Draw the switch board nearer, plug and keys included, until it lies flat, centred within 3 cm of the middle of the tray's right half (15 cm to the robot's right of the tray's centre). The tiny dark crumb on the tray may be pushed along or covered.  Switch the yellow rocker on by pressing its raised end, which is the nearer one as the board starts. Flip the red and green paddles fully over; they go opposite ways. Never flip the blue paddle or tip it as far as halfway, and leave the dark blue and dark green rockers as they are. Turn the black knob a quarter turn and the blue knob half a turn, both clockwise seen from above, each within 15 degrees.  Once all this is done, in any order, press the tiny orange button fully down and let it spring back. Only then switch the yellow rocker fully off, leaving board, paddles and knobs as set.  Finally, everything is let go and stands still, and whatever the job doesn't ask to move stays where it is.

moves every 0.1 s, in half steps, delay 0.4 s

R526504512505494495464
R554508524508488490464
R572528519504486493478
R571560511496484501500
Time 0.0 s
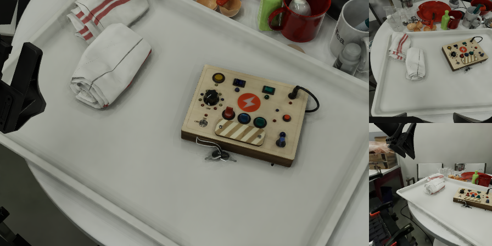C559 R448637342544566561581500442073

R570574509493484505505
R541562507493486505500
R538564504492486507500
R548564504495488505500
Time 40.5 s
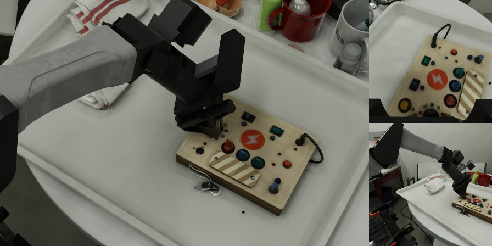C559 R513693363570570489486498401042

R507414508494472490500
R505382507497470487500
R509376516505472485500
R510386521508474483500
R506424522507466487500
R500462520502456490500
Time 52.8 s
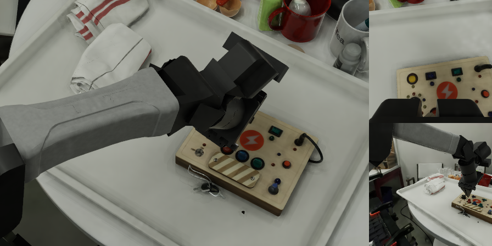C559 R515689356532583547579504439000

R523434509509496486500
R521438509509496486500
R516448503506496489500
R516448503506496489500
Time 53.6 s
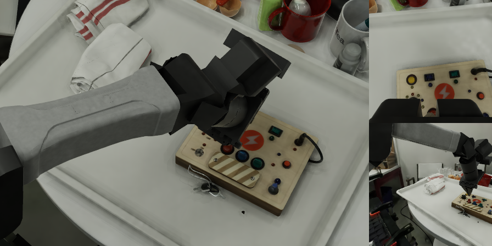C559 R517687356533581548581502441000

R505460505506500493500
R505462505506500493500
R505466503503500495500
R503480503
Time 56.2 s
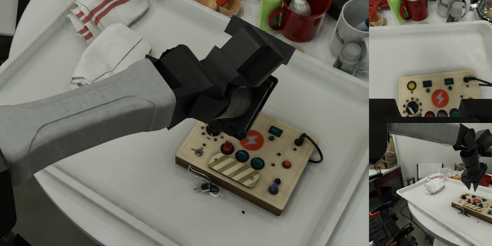C559 R519679357536578551581500442026

R498522498496494501500
R497534495494492501500
R497542495493490503500
R497548495493490505500
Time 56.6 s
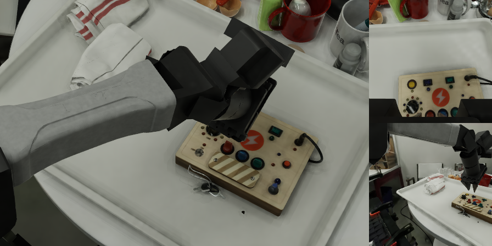C559 R518681356535579551581501442026

R497548497495492505500
R497548497495492505500
R497544497495494505500
R497542497495494505500
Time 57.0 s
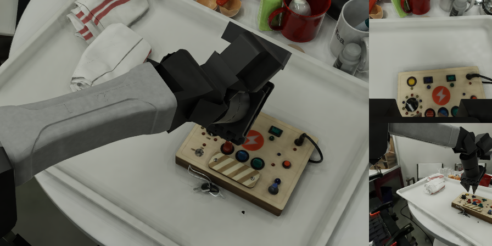C559 R518683356534580550583500444026

R497538497497496505500
R497538497497496505500
R497538497497496505500
R497538495497496505500
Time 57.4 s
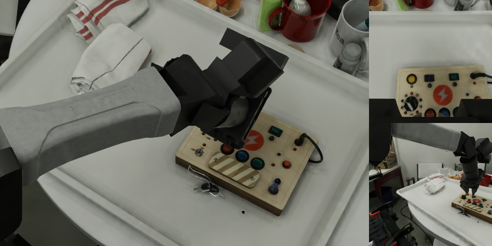C559 R517687355531581549585499447026

R499536496497498505500
R499532496
R499528496
R498524498
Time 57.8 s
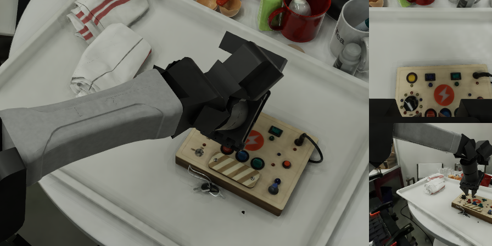C559 R517688355530582549585500448026

R501524496
R501524496
R500520498
R500510498
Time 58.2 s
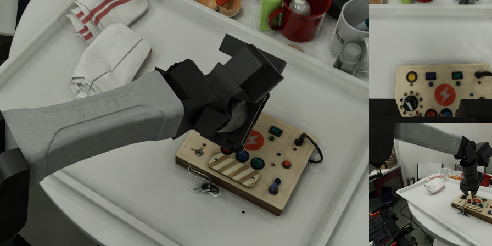C559 R517689355530582549586500448026

hold
R502494502
R502494502
R502494500
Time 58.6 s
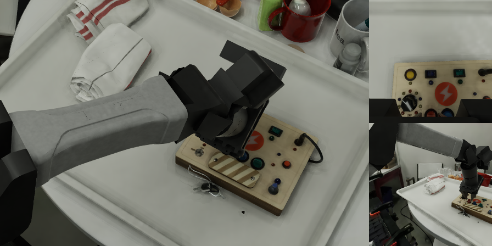C559 R516693355528583548586501448026

R502494502
R502494502
R502494502
R502494500
R502494502
R502494500
R502494500
R502494500
R502494500
R502494500
R502494500
R502494500
R502494500
R502496500500500498474
R502494500500500498474
R502496502500500500488
R502496500500500498489
R502496500500500498489
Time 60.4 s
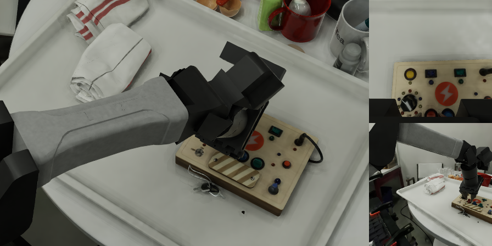C559 R516693355528583548586501449013

R502496500
R510490508508500493490
R519484514516498485490
R514484511513498488490
R498484502514498493490
R494482499516500491490
R491482496520500492490
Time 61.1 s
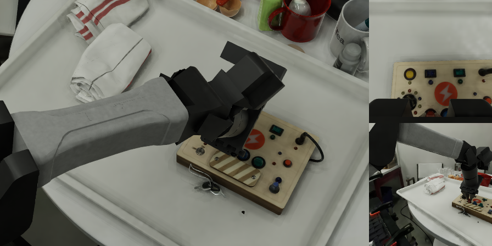C559 R519693357532580552586499449011

R487482493520500494490
R487482493520500494490
R485480493520500494490
R486480491520500494490
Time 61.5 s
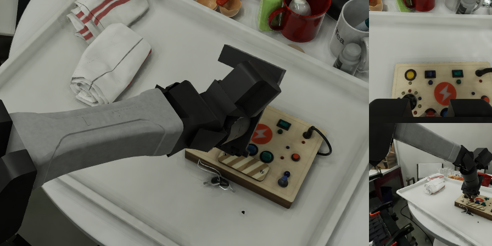C559 R520693357536573558586497450011

R486480491520500494490
R484482490520500494490
R482482488519500496490
R480488488512502501490
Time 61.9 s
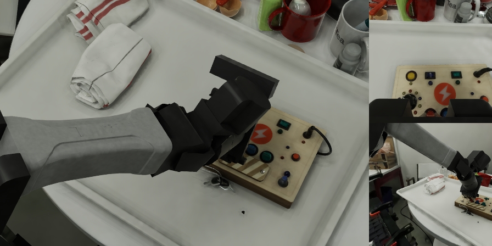C559 R520693357540564565586497450011

R480492488507502504490
R480496488505502505490
R480498488505502507490
R482498488505502507490
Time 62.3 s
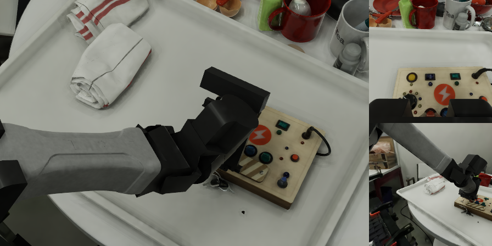C559 R519693356543557570586497450011

R484498490503502507490
R485498493503502507490
R485498493503504507490
R485498493503504507490
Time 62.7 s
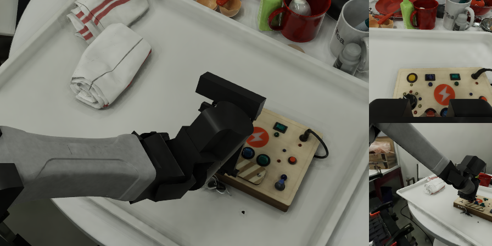C559 R518693355543555571586497450011

R485498493502504509490
R489498496501502506490
R493498496
R496498499
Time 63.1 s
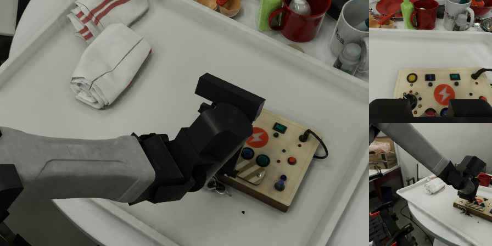C559 R518693355543555572586498450011

hold
hold
hold
hold
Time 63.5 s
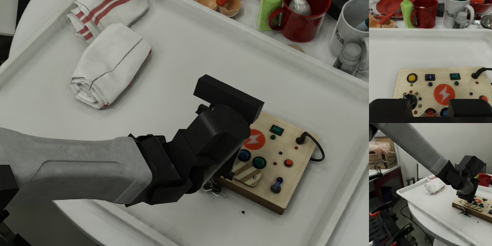C559 R517693354543555571586500449011

hold
R500498502502500500515
R500498502500500500515
R500498502500500500514
hold
R504498501
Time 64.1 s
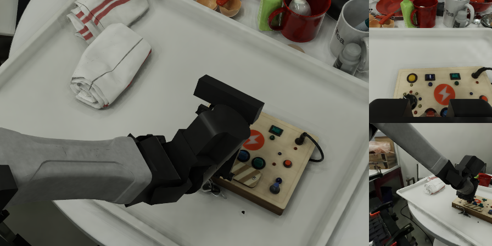C559 R516693354542556571586500449011

R504498501
R504498501
R504498501
R507470504505504495500
